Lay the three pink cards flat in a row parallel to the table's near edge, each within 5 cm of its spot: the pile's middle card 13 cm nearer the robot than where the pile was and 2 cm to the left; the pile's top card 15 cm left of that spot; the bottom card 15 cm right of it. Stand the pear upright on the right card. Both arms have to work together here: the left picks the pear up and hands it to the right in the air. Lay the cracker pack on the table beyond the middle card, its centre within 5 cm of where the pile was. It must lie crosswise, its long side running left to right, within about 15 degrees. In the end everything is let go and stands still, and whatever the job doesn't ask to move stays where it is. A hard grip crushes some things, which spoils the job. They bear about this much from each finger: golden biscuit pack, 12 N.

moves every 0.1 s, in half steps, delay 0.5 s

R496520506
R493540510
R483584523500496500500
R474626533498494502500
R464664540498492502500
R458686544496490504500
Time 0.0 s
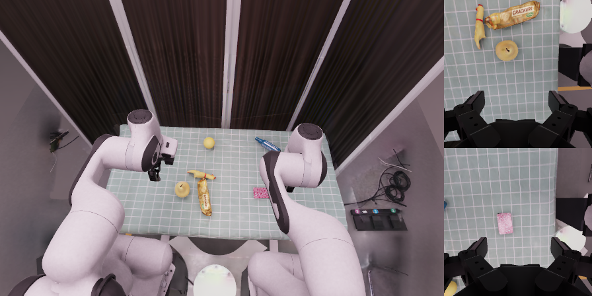C560 R565732353502600500491500400085e551647235 L442735364500600497489497401085e427648249

R458696546496490504500
R459698548494492504500
R462696544494492502500
R466696540494494502500
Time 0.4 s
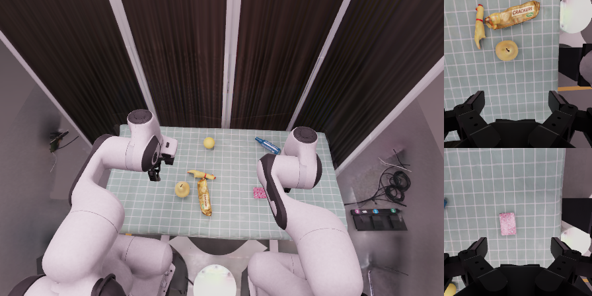C560 R563744357502600502494502400085e552645243 L442735364500600497489497401085e427648249

R476670529
R483644521
R489600519
R493564518
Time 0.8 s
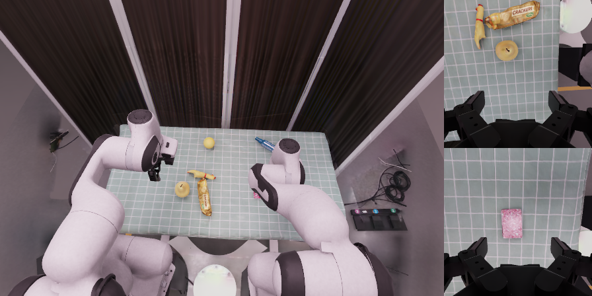C560 R558771363501600501499501400085e554641266 L442735364500600497489497401085e427648249

R495534516
R495516512
R496508508
R496506506
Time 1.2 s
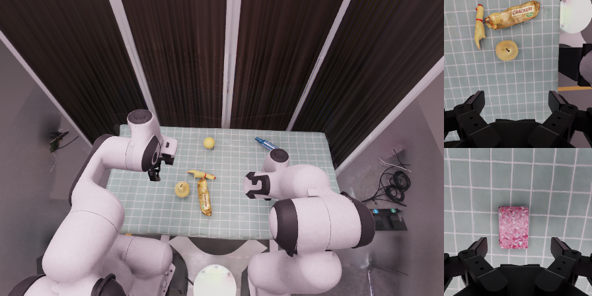C560 R555793365500600499501499400085e555643290 L442735364500600497489497401085e427648249

R496506504
R496506504
R496508502
R496506502
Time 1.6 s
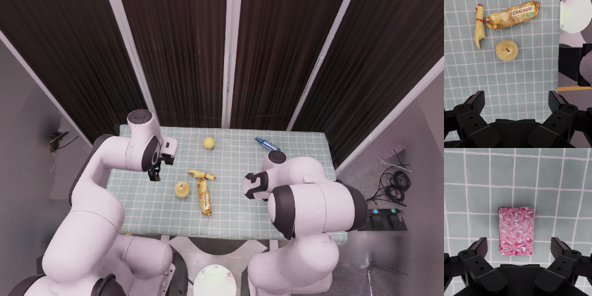C560 R555796366500600499501499400085e556645297 L442735364500600497489497401085e427648249

R498506500
hold
hold
hold
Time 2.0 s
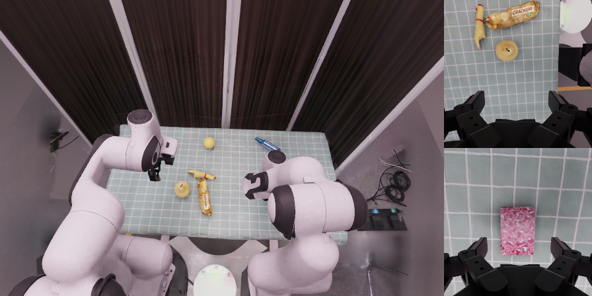C560 R555796367500600499500499400085e556645297 L442735364500600497489497401085e427648249

hold
hold
R502512504500500500490
R504528508500500500490
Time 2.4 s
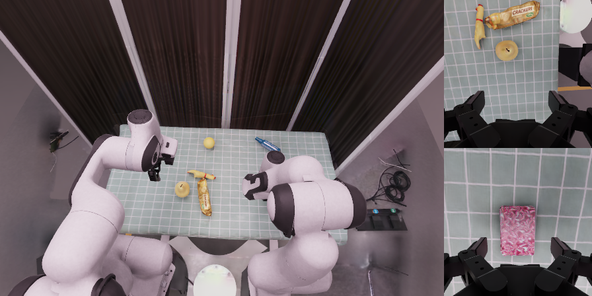C560 R555797367500600499500499400085e555645298 L442735364500600497489497401085e427648249

R504542508500500500493
R504552506
R506550504
R508546504
R508536504
R506528504
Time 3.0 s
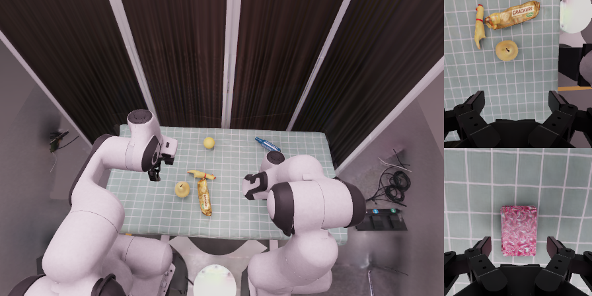C560 R554799368500600500501500400075e556646301 L442735364500600497489497401085e427648249

R506520502
R506516498
R506510498
R506506498
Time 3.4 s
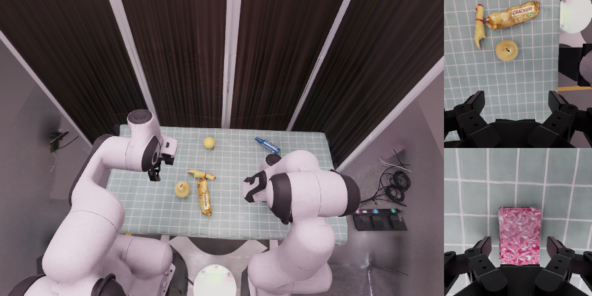C560 R554806368500600499501499400075e556649307 L442735364500600497489497401085e427648249

R506506498
R506506498
R506506498
R504504498
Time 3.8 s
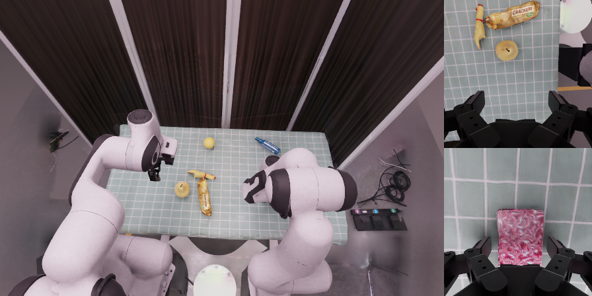C560 R555808368500600499501499400075e556651310 L442735364500600497489497401085e427648249

R504506498
R504506498
R506492498
R506480496
R506480496
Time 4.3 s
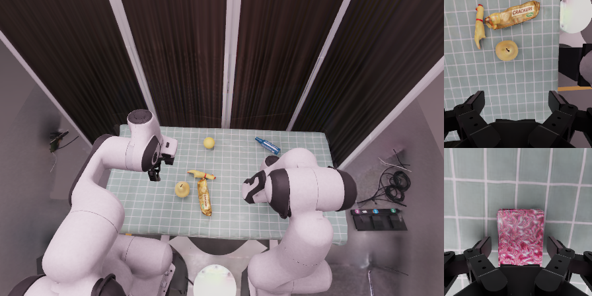C560 R555808368500600499501499400075e556651310 L442735364500600497489497401085e427648249

R506480496
R504482494
R504482494
R504482494
R504486492
R504490492
R502496492
R502500494
R500502496
hold
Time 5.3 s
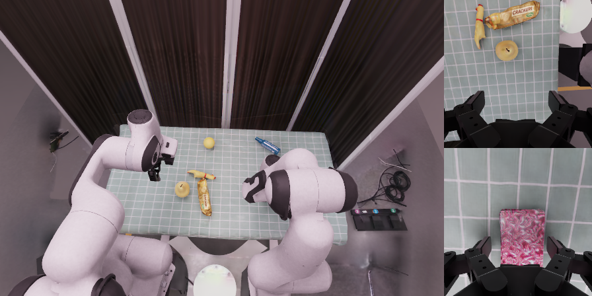C560 R555806368500600500500500400075e556650308 L442735364500600497489497401085e427648249

hold
hold
hold
hold
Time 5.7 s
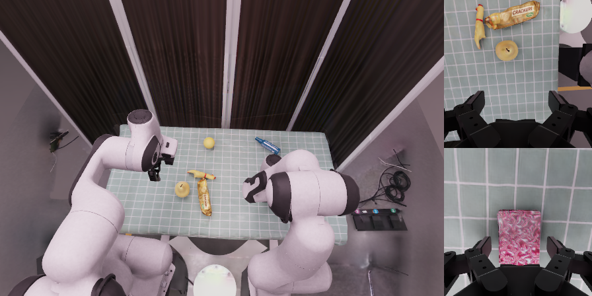C560 R555805367500600499500499400075e556649307 L442735364500600497489497401085e427648249

hold
hold
hold
hold
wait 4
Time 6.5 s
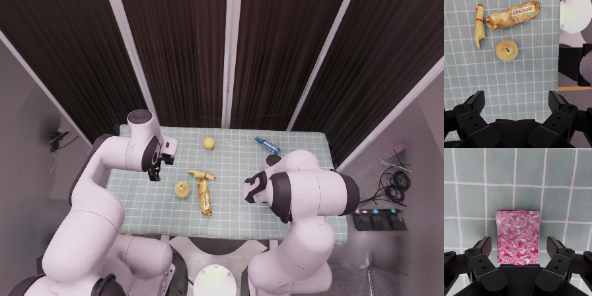C560 R555806367500600499500499400075e556649307 L442735364500600497489497401085e427648249

hold
hold
hold
hold
R500502502
R500504502
R500504502
R500504502
R500504502
R500504502
R500504502
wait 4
R500500500502500500478
R500500500502500500478
R502500498500500500481
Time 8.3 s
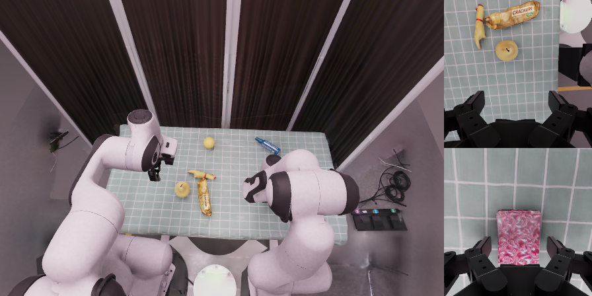C560 R555806367500600499500499400075e556649307 L442735364500600497489497401085e427648249

R502500496500500500491
hold
hold
hold
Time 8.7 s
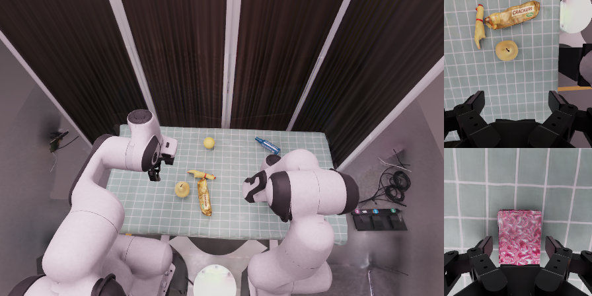C560 R555806368500600500500500400061e556649308 L442735364500600497489497401085e427648249

hold
hold
hold
hold
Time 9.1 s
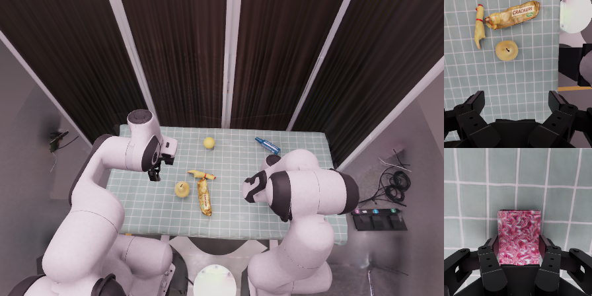C560 R555806368500600500500500400052e556649308 L442735364500600497489497401085e427648249

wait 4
R496480498
R492464496
R461448474
R431438450500502500500
R395446420498504500500
R368458401498508500500
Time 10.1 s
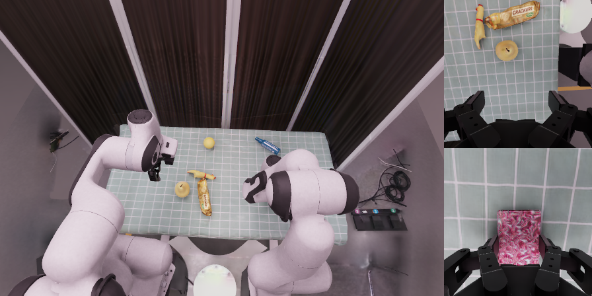C560 R555806367500600500500500400052e556649307 L442735364500600497489497401085e427648249

R356472388498508498500
R354480386498510498500
R362486391500510498500
R368490401500510498500
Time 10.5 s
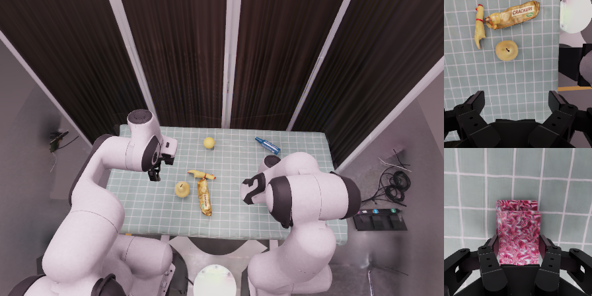C560 R548802364499600501501501400052e554647301 L442735364500600497489497401085e427648249

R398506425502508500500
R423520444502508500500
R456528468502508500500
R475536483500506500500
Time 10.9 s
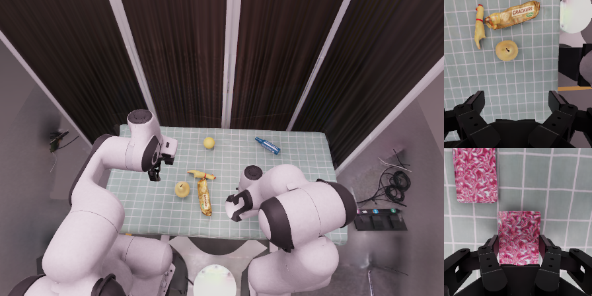C560 R526800348499600499499499400052e548644293 L442735364500600497489497401085e427648249

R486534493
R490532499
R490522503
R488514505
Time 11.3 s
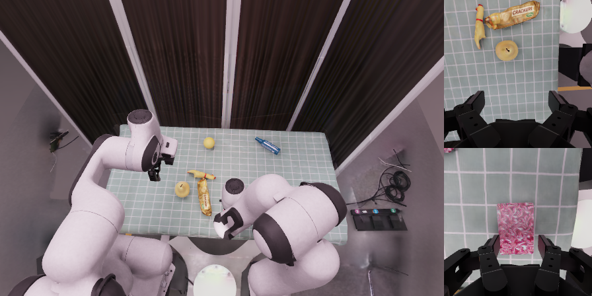C560 R513801338500600500498500400052e544643291 L442735364500600497489497401085e427648249

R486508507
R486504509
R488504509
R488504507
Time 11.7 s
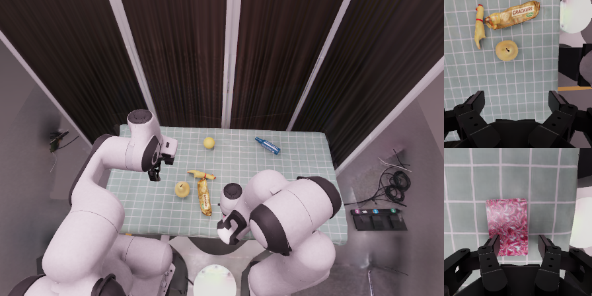C560 R513805336499600500497500400052e543645295 L442735364500600497489497401085e427648249

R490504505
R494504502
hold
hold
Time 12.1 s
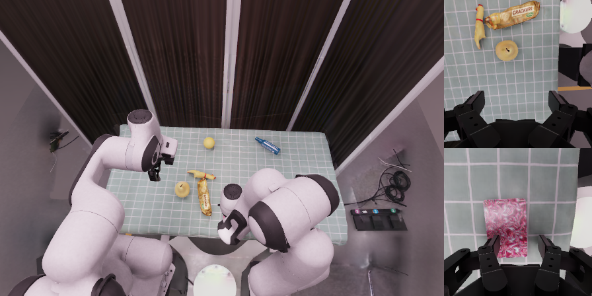C560 R512806336499600500497500400052e543645296 L442735364500600497489497401085e427648249

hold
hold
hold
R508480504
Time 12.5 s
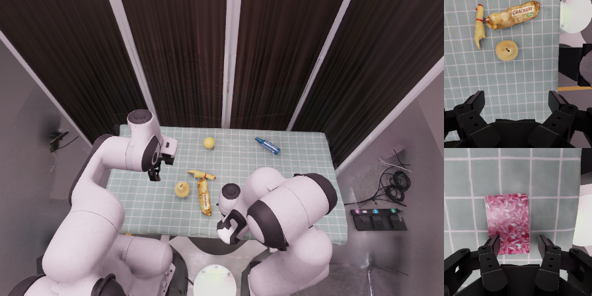C560 R511806337499600500496500400052e542646297 L442735364500600497489497401085e427648249

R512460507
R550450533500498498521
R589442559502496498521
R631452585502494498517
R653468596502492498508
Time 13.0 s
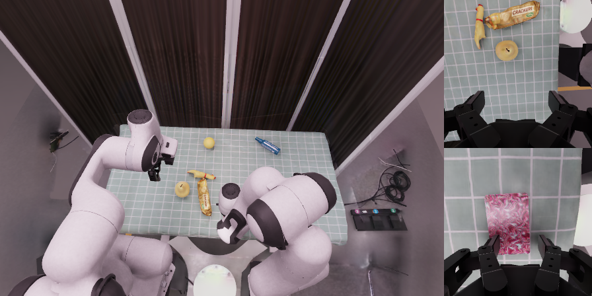C560 R511806337499600500495500400052e542646297 L442735364500600497489497401085e427648249

R664480599502492500500
R662490599500490500500
R641502588498490500500
R618512578496490500500
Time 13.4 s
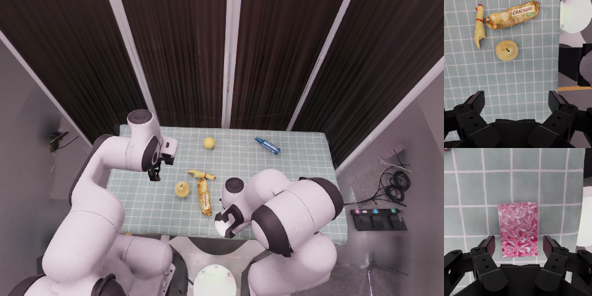C560 R516802342499600499495499400069e545644294 L442735364500600497489497401085e427648249

R581528556496492500500
R554540541496492500500
R529542522496494500500
R515540515498494502500
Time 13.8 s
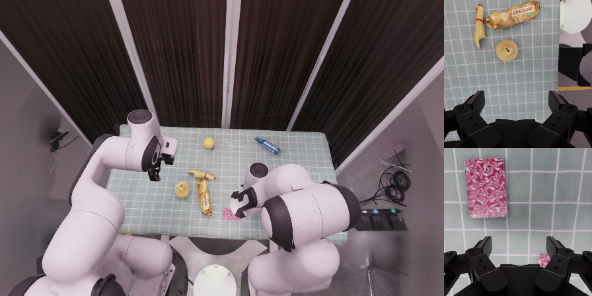C560 R543798359500600501497501400073e552644295 L442735364500600497489497401085e427648249

R509532512
R507526510
R506516508
R506508508
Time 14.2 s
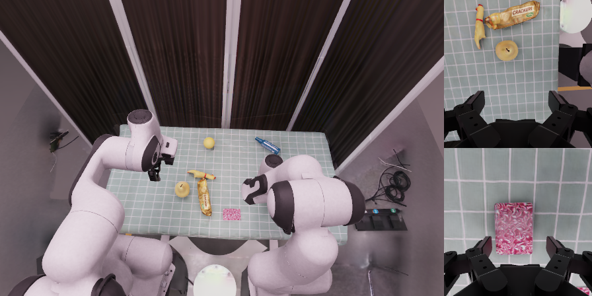C560 R554802366501600499498499400073e556647302 L442735364500600497489497401085e427648249

R506502508
R506500508
R506500506
R506500506
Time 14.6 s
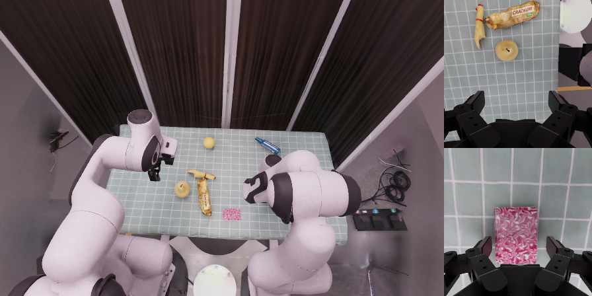C560 R554806366500600498499498400073e557649307 L442735364500600497489497401085e427648249

R506500504
hold
hold
R496500498
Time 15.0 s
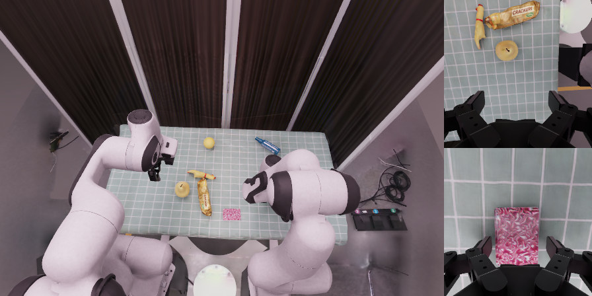C560 R554806367500600498499498400073e557649308 L442735364500600497489497401085e427648249

R494500498
R496500498
hold
hold
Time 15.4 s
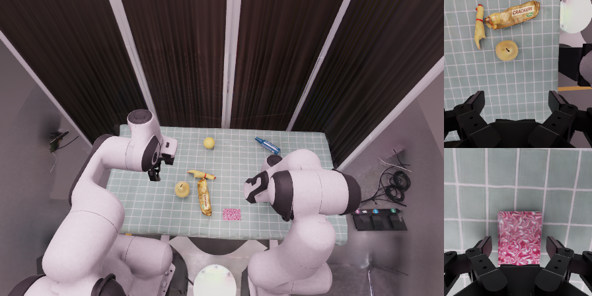C560 R556806368500600500501500400073e557649308 L442735364500600497489497401085e427648249

hold
hold
hold
hold
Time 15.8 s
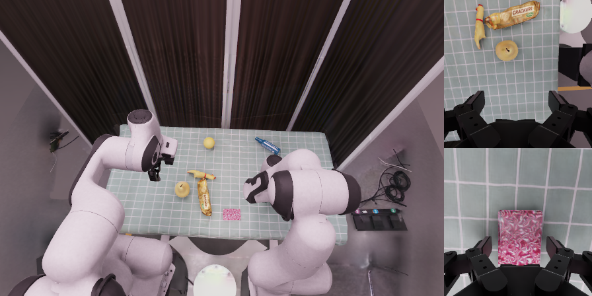C560 R555806368500600500501500400073e558650308 L442735364500600497489497401085e427648249

R498500498500500500479
R498500498500500500479
R498500498500500500482
R498500498500500500492
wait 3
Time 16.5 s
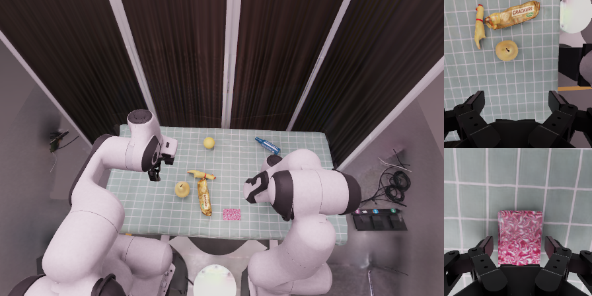C560 R555806368500600500501500400060e558650308 L442735364500600497489497401085e427648249

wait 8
R500480496
R497462490
R493448450500502500500
R489438408500504498500
R488448362498506498500
R487460334498508498500
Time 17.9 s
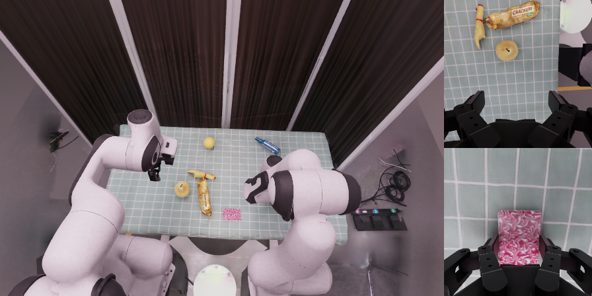C560 R555806367499600500501500400052e557649307 L442735364500600497489497401085e427648249

R488486350500506498500
R490506384498502498500
R496508432
R500506468
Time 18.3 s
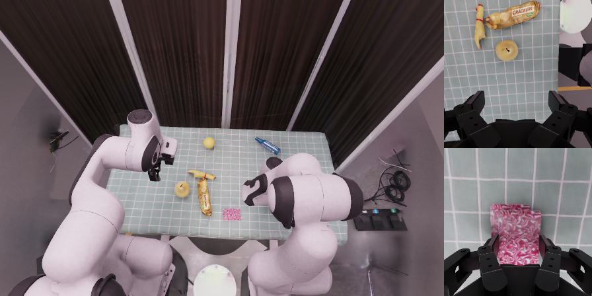C560 R552802360499600500498500400052e556646300 L442735364500600497489497401085e427648249

R501500490
hold
hold
R500498496
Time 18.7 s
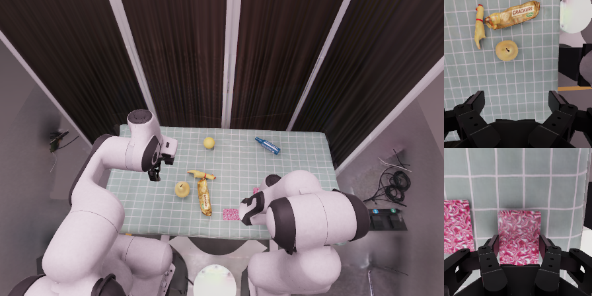C560 R551802340499600498496498400052e553642290 L442735364500600497489497401085e427648249

R500498496
R500498496
R502498496
R502498496
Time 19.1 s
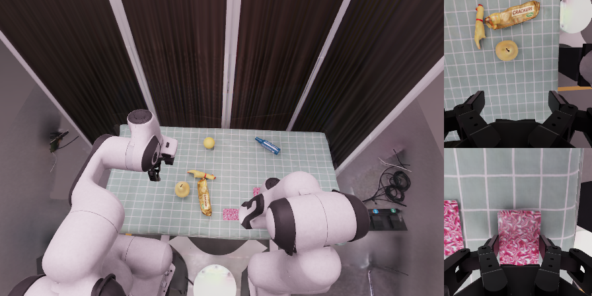C560 R551803339499600498496498400052e553642289 L442735364500600497489497401085e427648249

R504498496
R504500494
R504500492
R502502492
R501502490
R501502490
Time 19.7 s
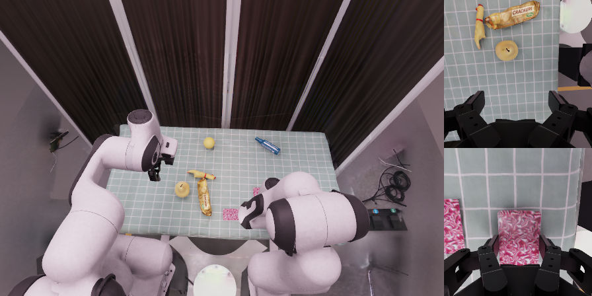C560 R550802340499600498496498400052e553642289 L442735364500600497489497401085e427648249

R501502490
R501502490
R501502490
R501502490
